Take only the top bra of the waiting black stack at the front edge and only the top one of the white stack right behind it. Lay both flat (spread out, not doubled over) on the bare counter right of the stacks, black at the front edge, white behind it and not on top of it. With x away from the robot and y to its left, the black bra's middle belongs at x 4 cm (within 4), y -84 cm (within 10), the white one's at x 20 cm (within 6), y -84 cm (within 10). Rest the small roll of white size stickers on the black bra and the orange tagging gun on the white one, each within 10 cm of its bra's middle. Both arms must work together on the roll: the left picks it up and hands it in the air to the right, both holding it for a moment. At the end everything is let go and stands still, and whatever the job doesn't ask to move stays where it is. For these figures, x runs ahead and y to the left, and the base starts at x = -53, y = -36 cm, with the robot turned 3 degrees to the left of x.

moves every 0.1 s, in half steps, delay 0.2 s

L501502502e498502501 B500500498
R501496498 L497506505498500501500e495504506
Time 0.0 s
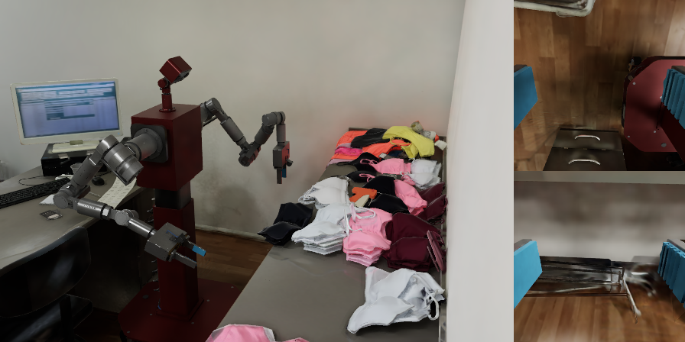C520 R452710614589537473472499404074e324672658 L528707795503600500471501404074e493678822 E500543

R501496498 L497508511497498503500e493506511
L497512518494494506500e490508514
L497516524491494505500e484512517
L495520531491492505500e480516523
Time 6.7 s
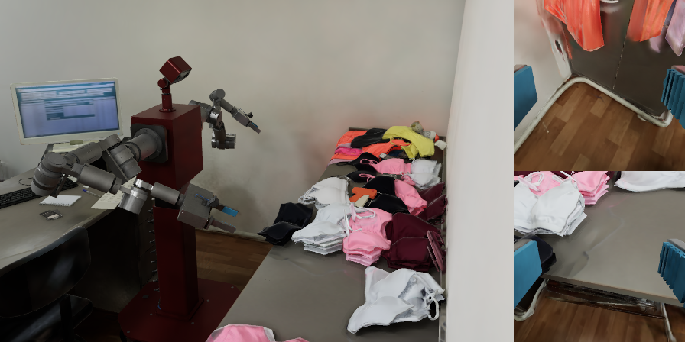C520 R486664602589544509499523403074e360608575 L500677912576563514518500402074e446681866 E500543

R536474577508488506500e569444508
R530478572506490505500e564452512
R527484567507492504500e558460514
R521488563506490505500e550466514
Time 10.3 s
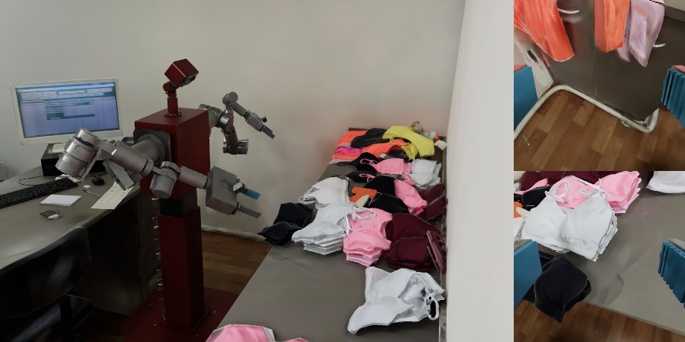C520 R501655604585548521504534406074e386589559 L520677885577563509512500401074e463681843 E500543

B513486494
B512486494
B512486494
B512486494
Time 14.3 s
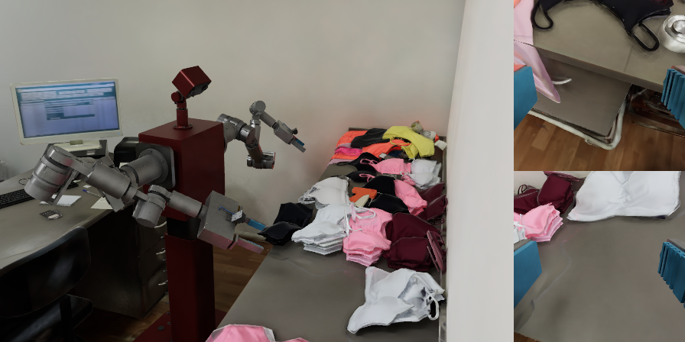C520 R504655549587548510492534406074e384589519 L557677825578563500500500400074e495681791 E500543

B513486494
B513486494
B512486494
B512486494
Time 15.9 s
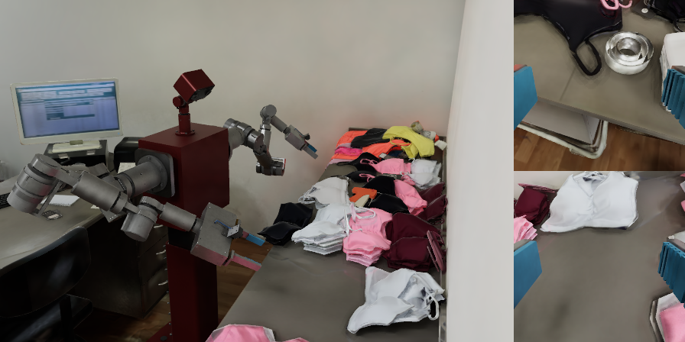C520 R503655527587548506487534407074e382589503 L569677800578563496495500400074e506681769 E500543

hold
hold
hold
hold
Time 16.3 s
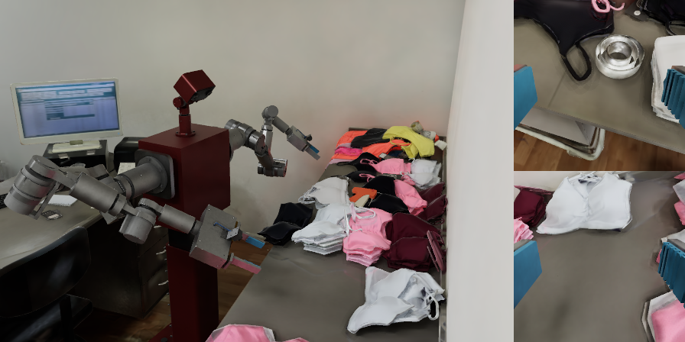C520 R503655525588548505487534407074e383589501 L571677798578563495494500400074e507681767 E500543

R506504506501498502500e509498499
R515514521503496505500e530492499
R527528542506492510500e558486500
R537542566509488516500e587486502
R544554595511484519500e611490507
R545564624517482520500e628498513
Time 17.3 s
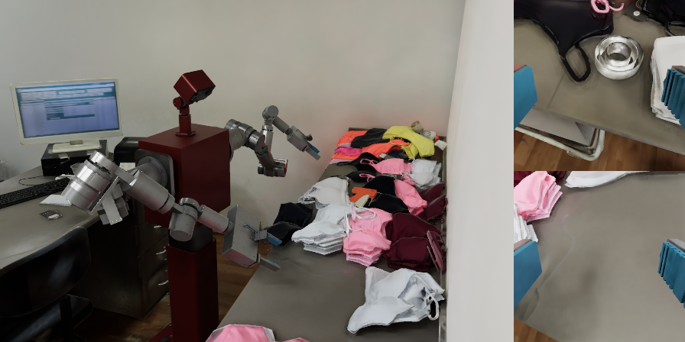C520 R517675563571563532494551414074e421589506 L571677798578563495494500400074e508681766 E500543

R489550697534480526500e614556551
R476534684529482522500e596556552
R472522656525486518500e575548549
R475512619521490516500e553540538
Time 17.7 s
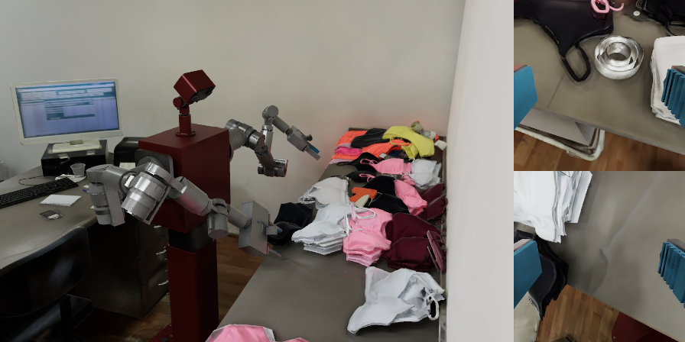C520 R515685603553564555495568427074e444599515 L571677798578563495494500400074e508681766 E500543

R483504570512494509500e530524524
R493502527e511508510
R499502505
hold
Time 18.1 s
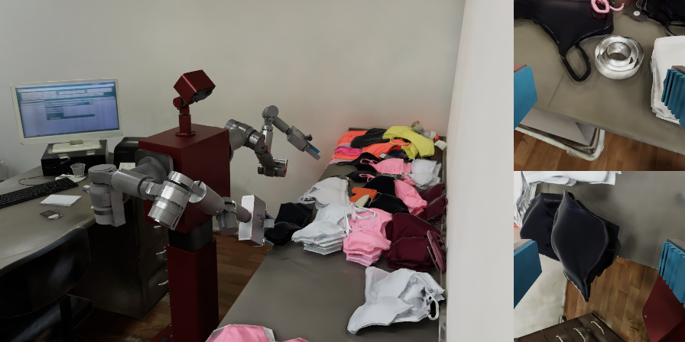C520 R512686620546562564493574433074e453605521 L571677798578563495494500400074e508681767 E500543

hold
hold
R503510505500500500486
R509520511500500500486
R510522513500498500494
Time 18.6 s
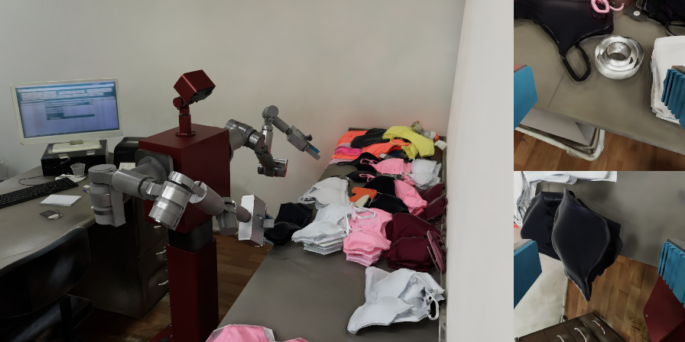C520 R512687620546562564493574434066e454606522 L571677798578563495494500400074e508681767 E500543

R510524513
R508524514
R508524514
R508524514
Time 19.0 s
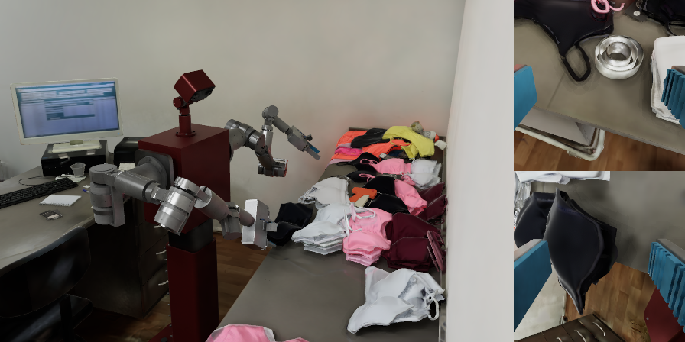C520 R514692623546562564492575434061e457610524 L571677798578563495494500400074e508681767 E500543

R506518510
R507514512
R510514513
R508514514
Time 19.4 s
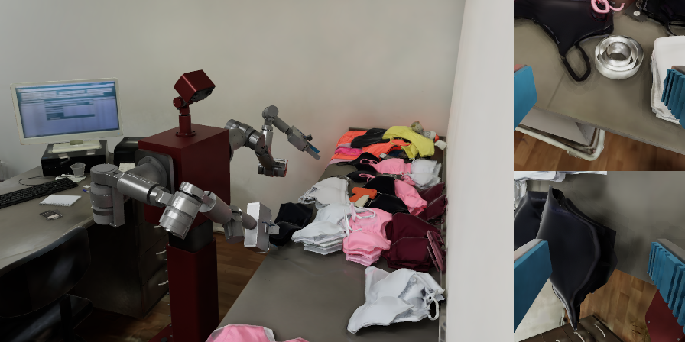C520 R516695626546561564492575434061e459614526 L571677798578563495494500400074e508681767 E500543

R508512514
R507510512
R506510510
R504508507
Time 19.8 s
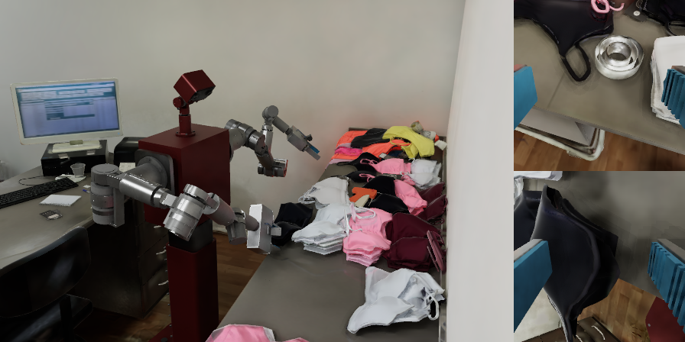C520 R518698628546561564493575434061e461616529 L571677798578563495494500400074e508681767 E500543

R502504503498500501460
R501500502498500501460
R500500500500500500461
R500500500500500500475
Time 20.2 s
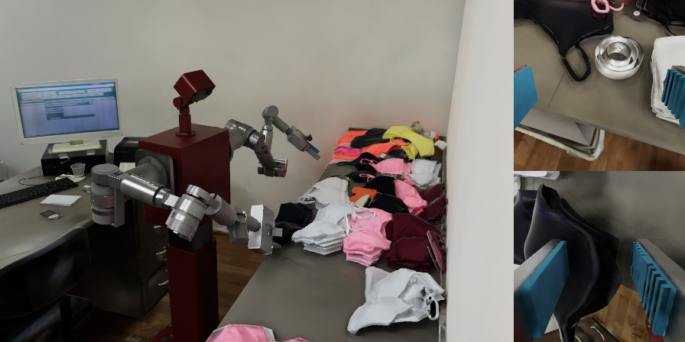C520 R519699629546562564493574433025e462617530 L571677798578563495494500400074e508681767 E500543

R500500500500500500488
R500500500500500500492
R500502500500500500492
R500500500500500500492
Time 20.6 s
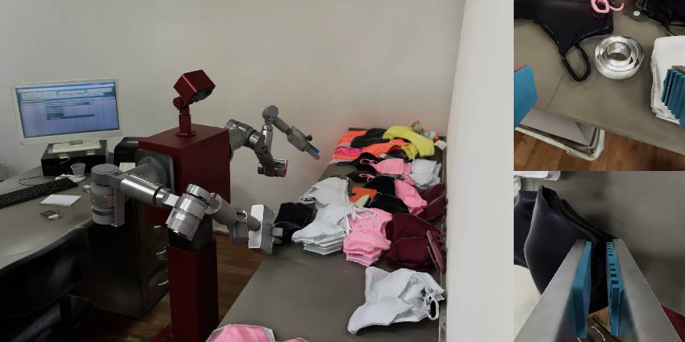C520 R519699629546562564492574434009e462617530 L571677798578563495494500400074e508681767 E500543

R492490502
R487480505
R485478506500502500492
R485478506
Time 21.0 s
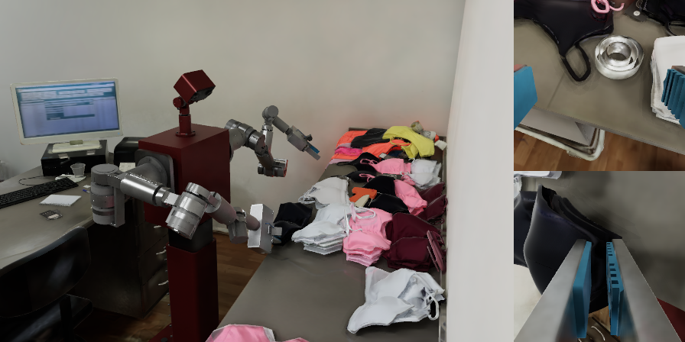C520 R518697630546562564492574433009e462615531 L571677798578563495494500400074e508681767 E500543

R490486503
R498494501
hold
hold
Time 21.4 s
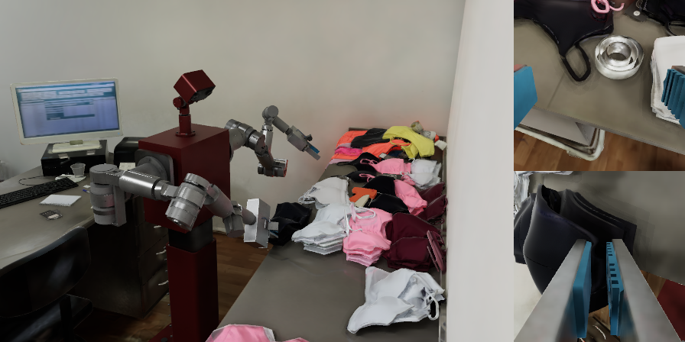C520 R516694631546562564492574433009e461610532 L571677798578563495494500400074e508681767 E500543

hold
R500498488e496496493
R501488462498502504492e482480478
R499474428492502507492e464460459
R498458402492506510492e444444445
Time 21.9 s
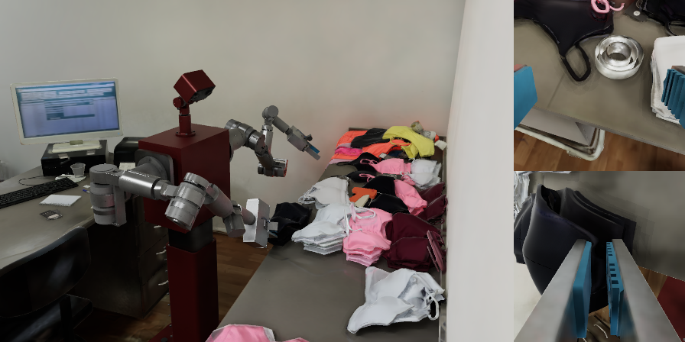C520 R515694627545563563491573433009e458607529 L571677798578563495494500400074e508681767 E500543

R488440386492506510492e424434438
R476422381492506510492e407428437
R462410385495506512492e393430440
R452406396497504506492e385440447
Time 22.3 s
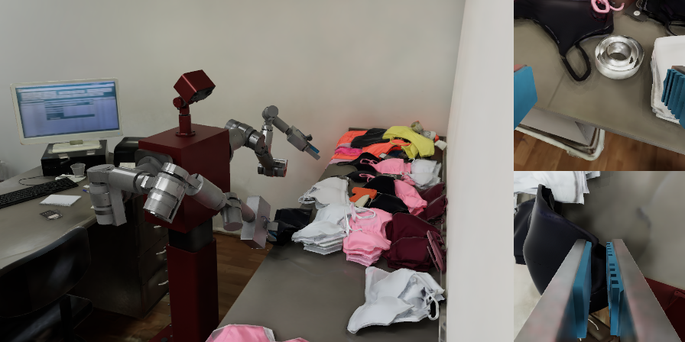C520 R512682605542571557482568429009e444596518 L571677798578563495494500400074e508681767 E500543

R447408415499504505492e387452458
R447420434e400466468
R454438453501500502492e421478480
R472464472e452488489
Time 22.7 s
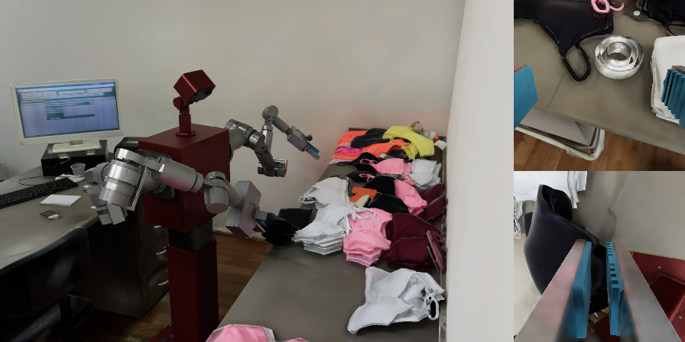C520 R501664587540573555478566428009e425586509 L571677798578563495494500400074e508681767 E500543

R489484490e482496497
R499496498
hold
hold
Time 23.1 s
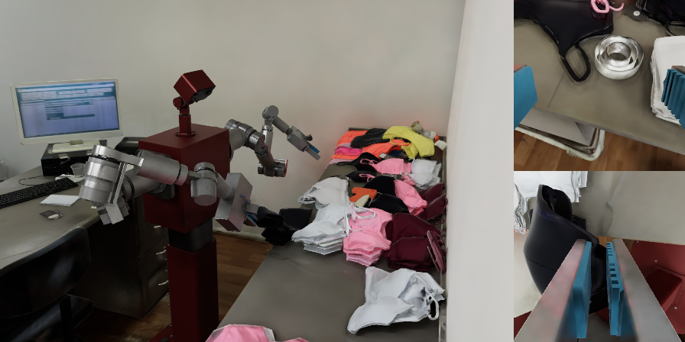C520 R497659583539573556478566428009e416584506 L571677798578563495494500400074e508681766 E500543

hold
R503502494e501504497
R508510479499498498492e500514488
R514522457498496497492e499528479
R518534436500494496492e496540470
R518546417500492496492e493550465
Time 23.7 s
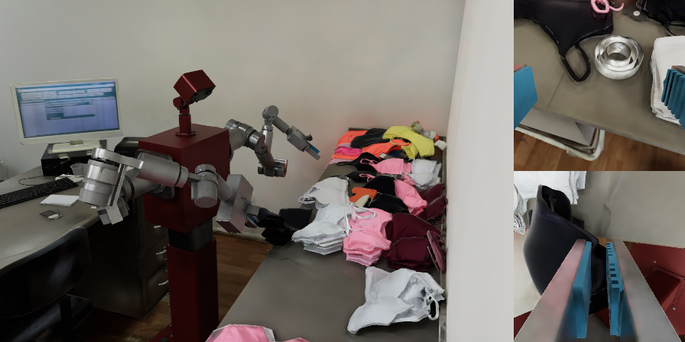C520 R499661579539573556480566428009e416587504 L571677798578563495494500400074e508681766 E500543

R510560403499492498492e490558464
R500572398497494499492e486560464
R489578395497494499492e481560467
R479580398497494499492e478556471
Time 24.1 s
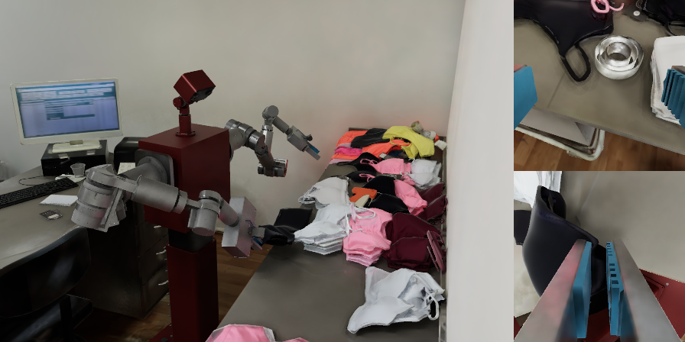C520 R501673560538573557487565425009e414597497 L571677798578563495494500400074e508681766 E500543

R471578408497494499492e477548477
R468570422497494499492e478540483
R470552441498496501492e484530489
R481532467e490516494
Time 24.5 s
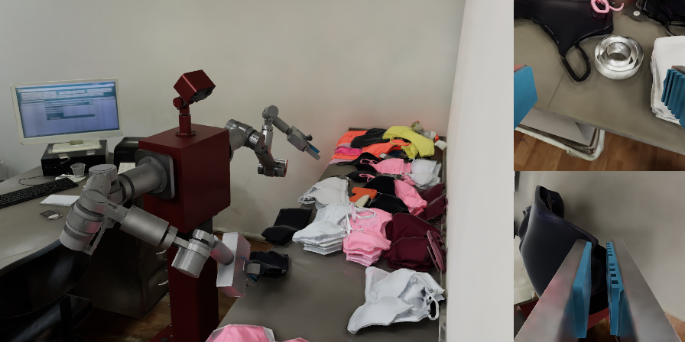C520 R496689540535574557492563423009e410607492 L571677798578563495494500400074e508681766 E500543

R493512488e496506498
hold
hold
hold
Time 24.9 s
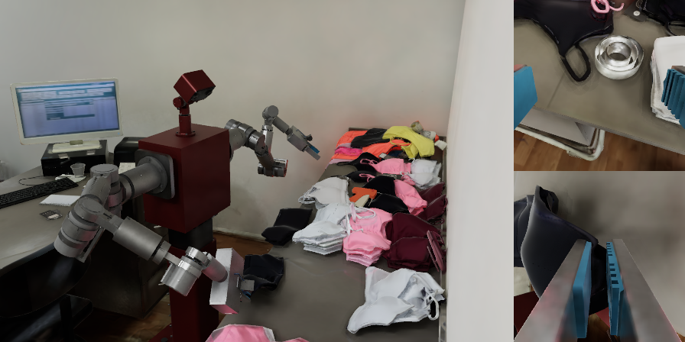C520 R494693535535574557492563423009e408610491 L571677798578563495494500400074e508681766 E500543

hold
R503514494498508501492e497502499
R511542479496524500492e491510496
R515560470493534500492e484516493
R510548473496528500492e488514495
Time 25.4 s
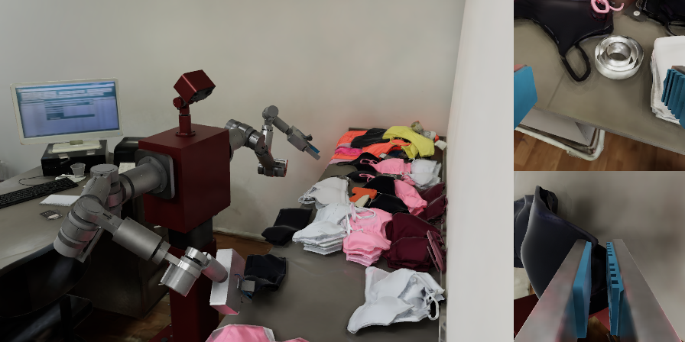C520 R495696534540575553487562423009e407611491 L571677798578563495494500400074e508681766 E500543

R505520488497512499492e495506499
R501504497
hold
hold
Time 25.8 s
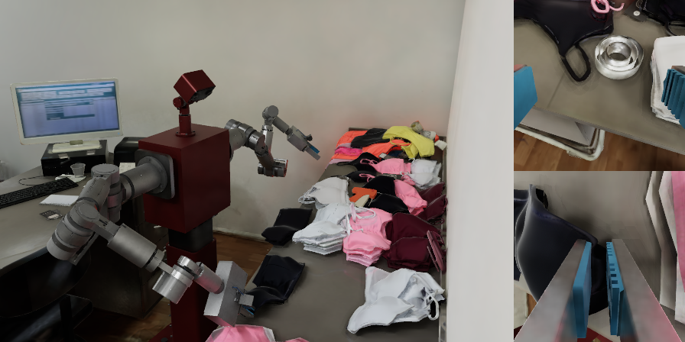C520 R496702531545576546478560423009e405613490 L571677798578563495494500400074e508681766 E500543

hold
R500500500500500500522
R500500500500500500522
R500500500500500500510
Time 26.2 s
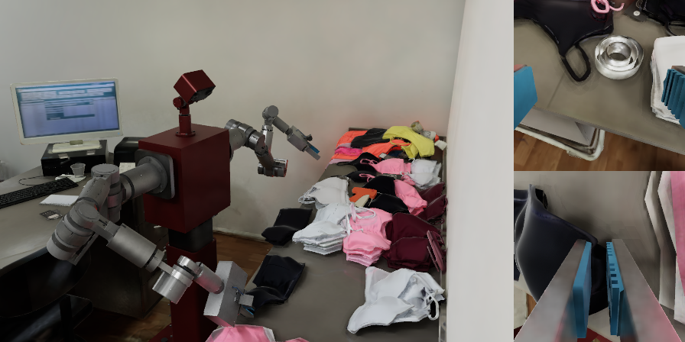C520 R496702531545576546477560423020e405613490 L571677798578563495494500400074e508681766 E500543

hold
hold
hold
R495490496
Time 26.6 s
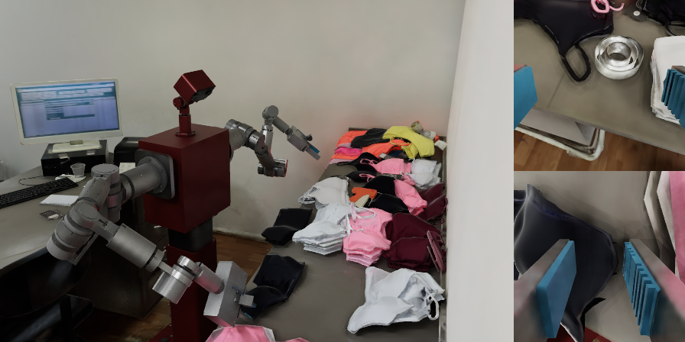C520 R496702531545576546477560423030e405612490 L571677798578563495494500400074e508681766 E500543

R492478491
R491474489
R490474492
R490476492
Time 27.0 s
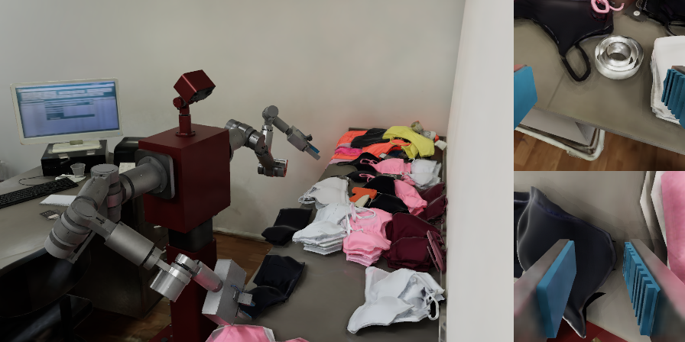C520 R495699529546576546477560423030e403611490 L571677798578563495494500400074e508681766 E500543

R494486494
R498484497500500500530
R496476498500500500530
R496472498500500500510e495476508
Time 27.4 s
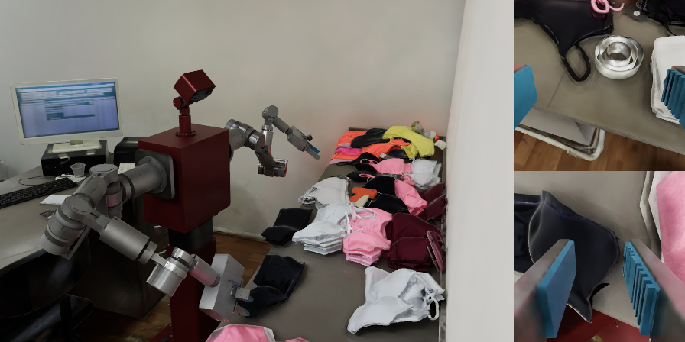C520 R494694528546576546477560423050e401608491 L571677798578563495494500400074e508681766 E500543

R498472497e495476508
R498476497
R499490498
hold
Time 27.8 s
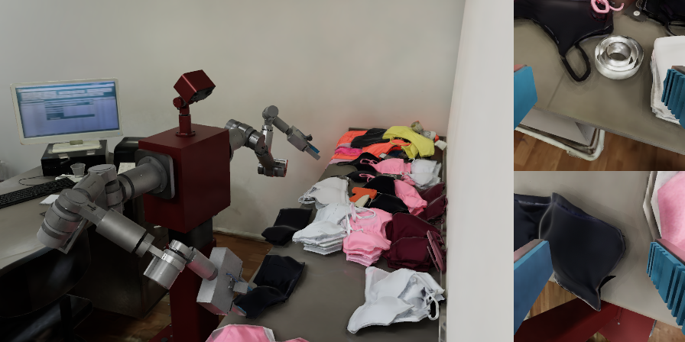C520 R493689527546576546477560423060e399605492 L571677798578563495494500400074e508681766 E500543

hold
hold
R510500508e510500501
R539496530500498496500e534500503
R577492559499496491500e565498508
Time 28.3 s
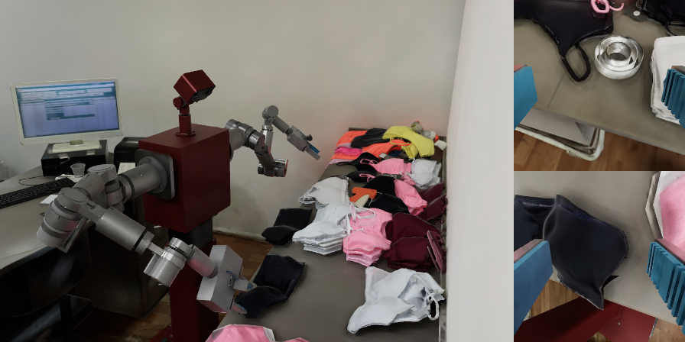C520 R494689527546576546477560423060e402604492 L571677798578563495494500400074e508681766 E500543

R603488592499494487500e594498517
R619484625501494486500e611500530
R619480653502494485500e623502543
R611478676504494484500e625502558
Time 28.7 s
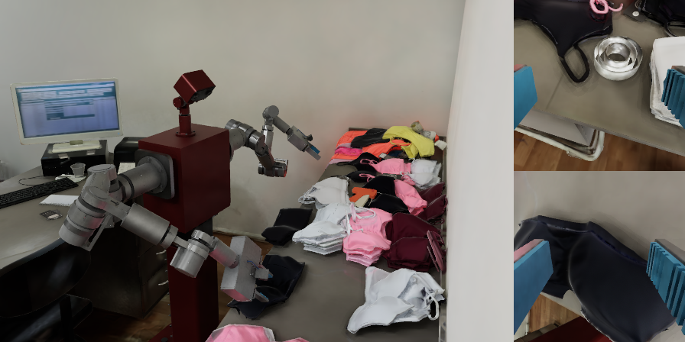C520 R513687545551573547484561422060e418604497 L571677797578563495494500400074e508681766 E500543

R595478688507494484500e622504572
R573478689508494486500e610506579
R551480679509494488500e592506580
R530482657508494490500e574506574
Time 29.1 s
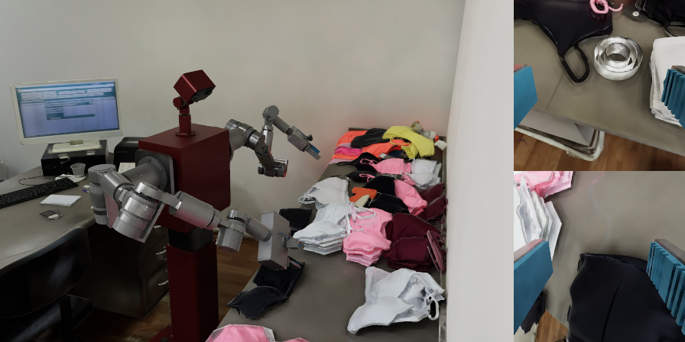C520 R534681583557564552494566425060e441605509 L571677797578563495494500400074e508681766 E500543

R515486619507498496500e552504560
R505492571e530502538
R500498528e511502514
R500500504
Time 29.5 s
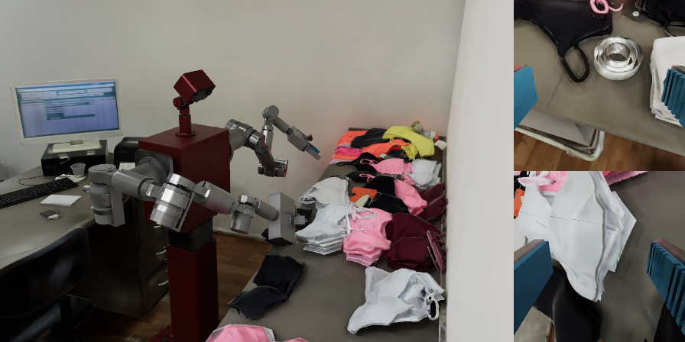C520 R538678609558559556499570428060e453606521 L571677797578563495494500400074e508681766 E500543

hold
hold
hold
R506510506
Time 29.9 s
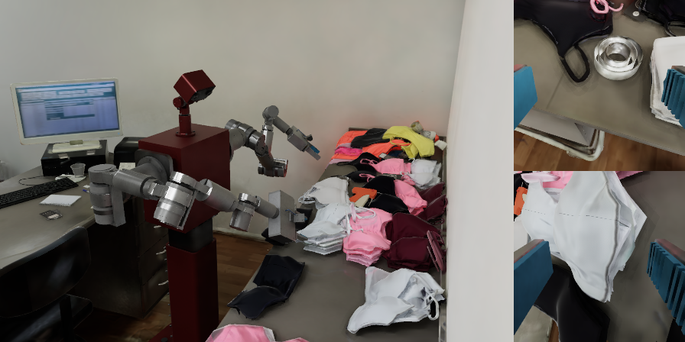C520 R539678609559559556499570428060e455606523 L571677797578563495494500400074e508681766 E500543

R511520510
R512524512
R510524513501500497500
R510524513
R512522512
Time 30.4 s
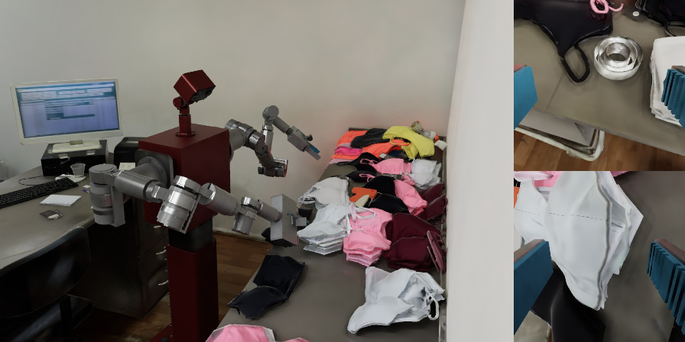C520 R541683611559558556499570428060e457610524 L571677797578563495494500400074e508681766 E500543

R511520510
R507516508
R508512509
R509510511
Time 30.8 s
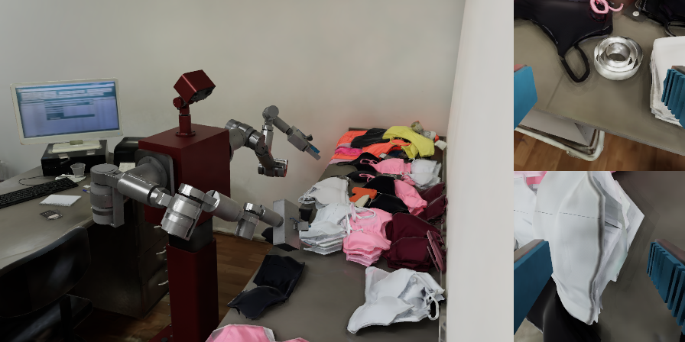C520 R543687612559558556499570428060e459615526 L571677797578563495494500400074e508681766 E500543

R509510511
R508510509
R507508508
R507506508
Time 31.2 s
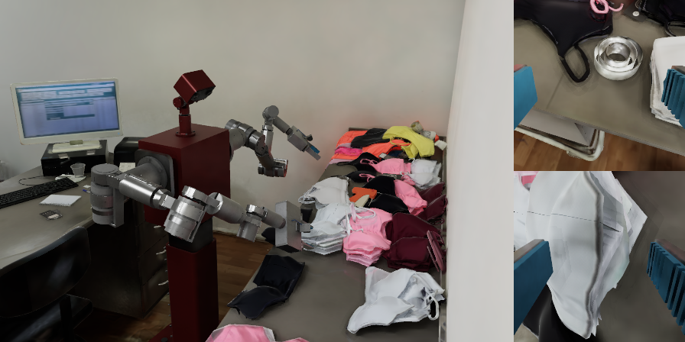C520 R545689614559558556499570428060e461617528 L571677797578563495494500400074e508681766 E500543

R507506508
R506506506
R505506504
R504504502
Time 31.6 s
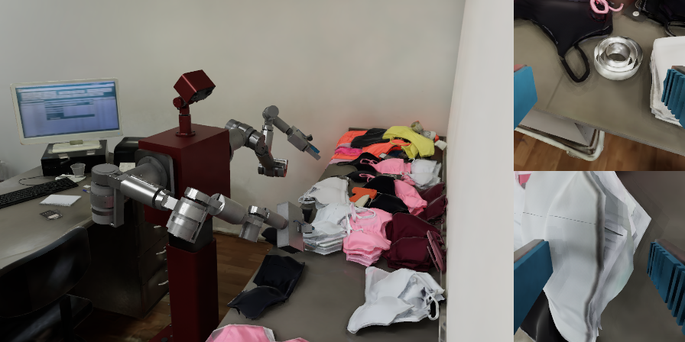C520 R546690616559558556499569428060e462618529 L571677797578563495494500400074e508681766 E500543

R501502502500498500460
R500500500500498500460
R502500499500500500460
R500500500500500500472
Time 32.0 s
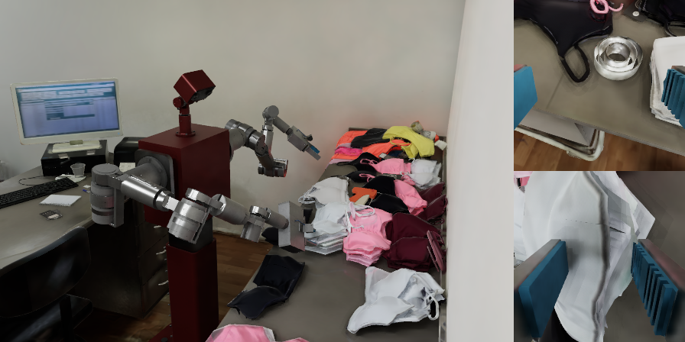C520 R547690616559558556499570429028e462619529 L571677797578563495494500400074e508681766 E500543

R500500500500500500479
R498502501500500500484
R500502500498500501487
R500500500498500501488
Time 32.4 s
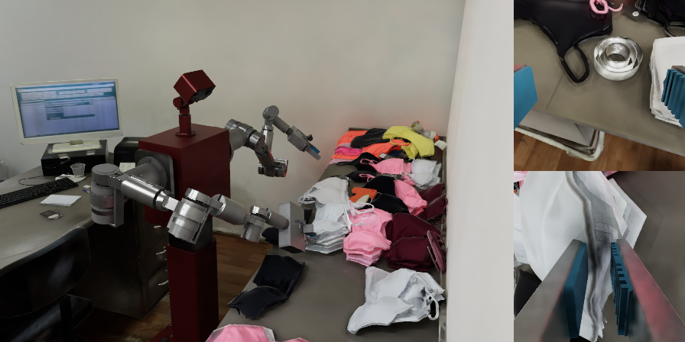C520 R547690616560558556499570429013e462619529 L571677797578563495494500400074e508681766 E500543

R498500501500498500488
hold
R500488500
R500476500
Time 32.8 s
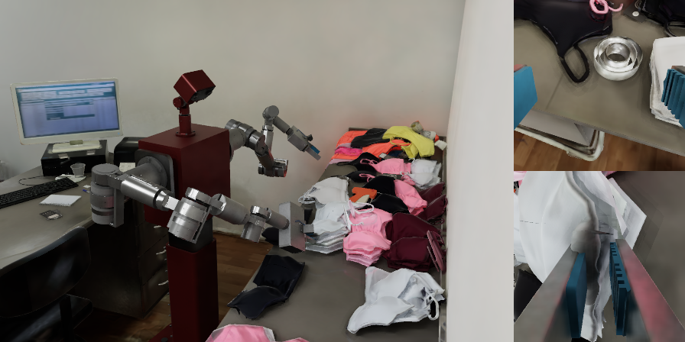C520 R547690616559558556499570429013e462618530 L571677797578563495494500400074e508681766 E500543

R500478500
R500490500
hold
hold
